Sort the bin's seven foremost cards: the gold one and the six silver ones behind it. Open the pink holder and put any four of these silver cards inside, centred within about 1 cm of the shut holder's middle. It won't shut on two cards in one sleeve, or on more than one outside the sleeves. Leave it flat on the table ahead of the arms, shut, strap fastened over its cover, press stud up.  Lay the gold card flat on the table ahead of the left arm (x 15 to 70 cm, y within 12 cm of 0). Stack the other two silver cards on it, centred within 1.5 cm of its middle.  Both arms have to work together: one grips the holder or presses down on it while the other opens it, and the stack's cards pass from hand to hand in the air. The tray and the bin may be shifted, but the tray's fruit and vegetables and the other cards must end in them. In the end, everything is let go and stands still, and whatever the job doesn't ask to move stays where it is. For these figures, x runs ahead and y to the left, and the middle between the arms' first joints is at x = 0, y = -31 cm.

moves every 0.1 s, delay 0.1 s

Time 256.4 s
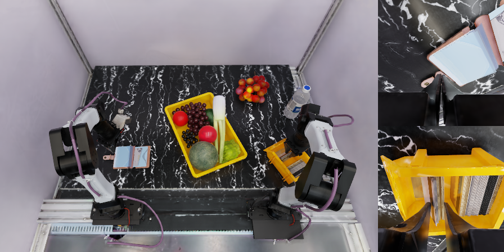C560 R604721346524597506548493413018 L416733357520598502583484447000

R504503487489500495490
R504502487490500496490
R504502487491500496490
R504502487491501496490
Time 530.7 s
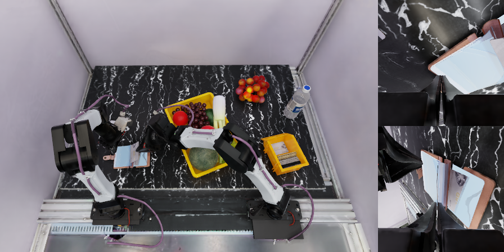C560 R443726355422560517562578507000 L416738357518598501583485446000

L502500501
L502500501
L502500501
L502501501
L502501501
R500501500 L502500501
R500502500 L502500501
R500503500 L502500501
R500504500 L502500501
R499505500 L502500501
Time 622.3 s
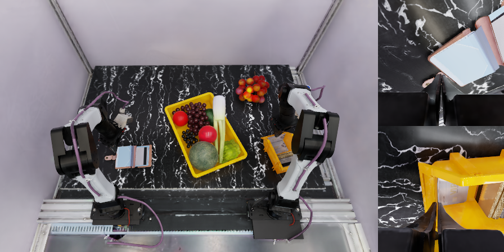C560 R598726370527595487525480405000 L418733357519598502584484448000

R501500498
R501500498
R501500498
R501500498
hold
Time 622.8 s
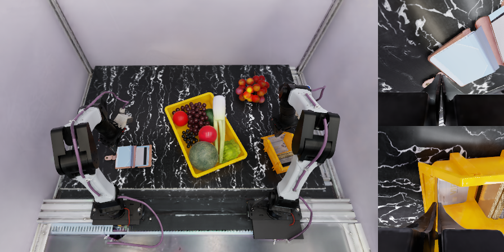C560 R598726370526596488525481405000 L418733357519598502584484448000

hold
hold
hold
R501501498
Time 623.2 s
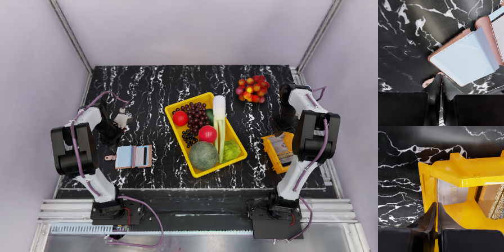C560 R598726370526596488526481405000 L418733357519598502584484448000

R501501498500500500500
R501502497
R501502497501500500500
R501503496
R502503495501500500500
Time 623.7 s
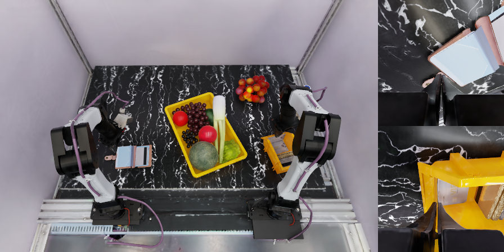C560 R598726370526596490526483405000 L418733357519598502584484448000

R502503493
R502503492500500500500
R503503491
R503503490499500500500
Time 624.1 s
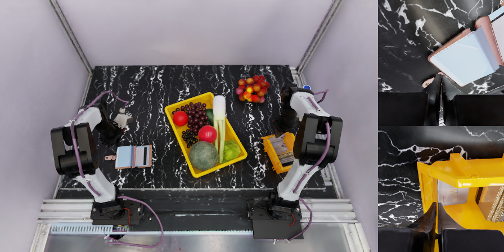C560 R598726370525597493526486404000 L418733357519598502584484448000

R503503488
R503503487
R503503488497500499500
R503503490496500499500
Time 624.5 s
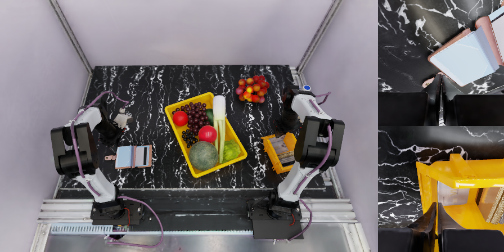C560 R598726369524597496526490404000 L418733357519598502584484448000

R503503490496500499500
R503503490495500499500
R503503490495500499500
R503503490495500499500
R503503491496500499500
R503503491496500499500
R503503491496500499500
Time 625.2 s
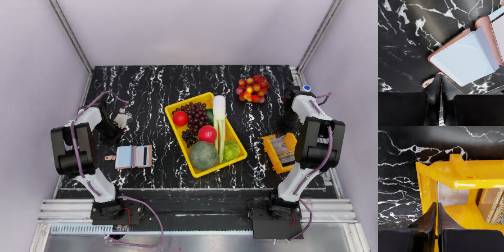C560 R598726369524597497527491404000 L418733357519598502584484448000

R502503491496500499500
R502503491496500499500
R502503491495500499500
R502503491495500499500
R502503492495500499500
R502503492495500499500
R502503492495500499500
R502503494496501499500
R501502496496501499500
R501502498496501499500
R500501500496501499500
R500501500496501499500
R500500500496501499500
R500500500497501498500
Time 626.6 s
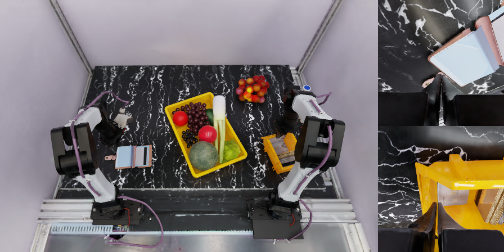C560 R598726369524597496527490404000 L418733357519598502584484448000

R500500500497501498500
R501500498498501498500
R501500496498501498500
R501500495
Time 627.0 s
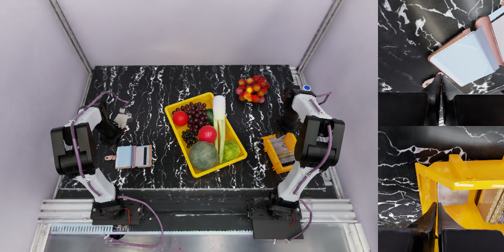C560 R598726369523597495527489404000 L418733357519598502584484448000

R502500494
R502500492
R502500491
R502500490
R503500489
R502500490
R502500491
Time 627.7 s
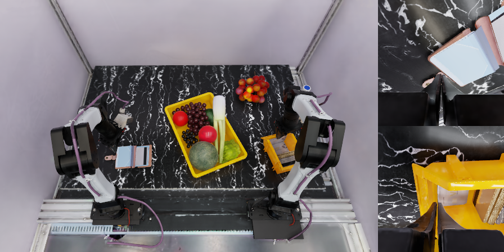C560 R599726368524597495526488404000 L418733357519598502584484449000

R501500492
R501500493
R501500493
R500500494
R500500494
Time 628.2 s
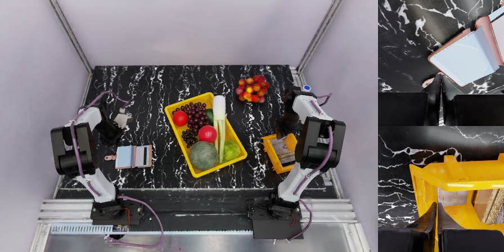C560 R599726367525597495526488404000 L418733357519598502584484449000

R500500495
R500500495
R500500495
R500500495
R500500495
R500500495
R500500495
R500500495
R500500495
R500500493
R501500492
R501500491
R501500490
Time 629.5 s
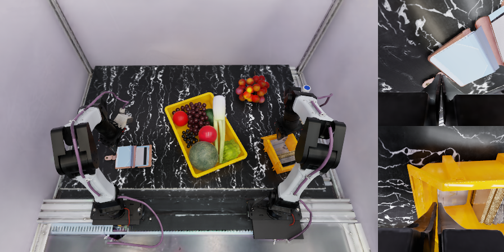C560 R599726366525597495525488404000 L418733357519598502584484449000

R501500492
R500500493
R500500495
R500500496
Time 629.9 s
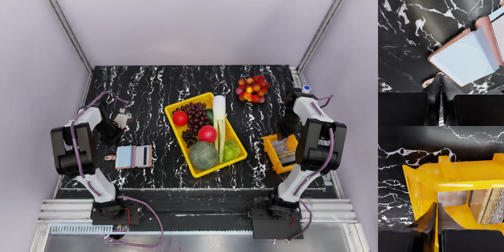C560 R600726365525597494525488404000 L418733357519598502584484449000

R499499497
R499498499
R498497501
R498497502
R498492503
R498486504
R498480506
R498473511
R498470512
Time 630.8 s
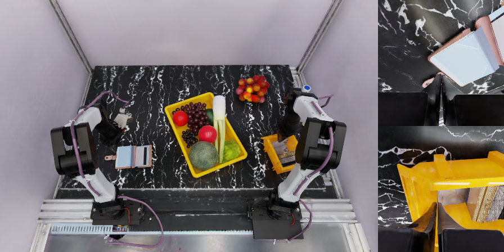C560 R600725364525596490525484405000 L418733357519598502584484449000

R498470512503500500500
R497476513504500500500
R498481513505500500500
R498487513506500500500
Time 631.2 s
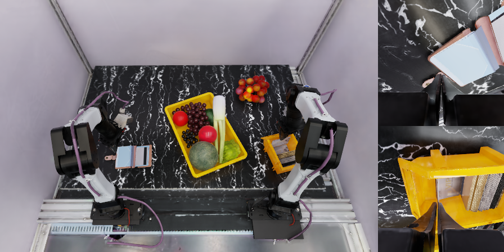C560 R600720363525596488525482405000 L418733357519598502584484449000

R498488515507500500500
R498488517507500499500
R498488517508500499500
R498489516507500499500
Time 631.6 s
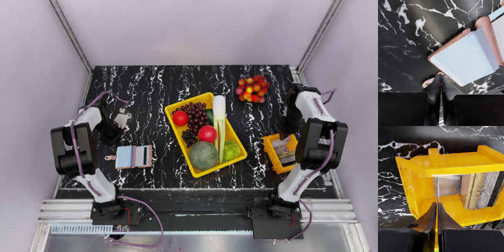C560 R600719363525596488525481405000 L418733357519598502584484449000

R499493512506500500500
R498495508504500500500
R498497506503500500500
R498497505503500500500
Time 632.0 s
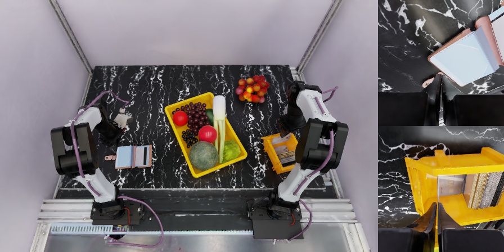C560 R600718366525596490525484405000 L418733357519598502584484449000

R498498504
R499498503
R499498502
R499498501
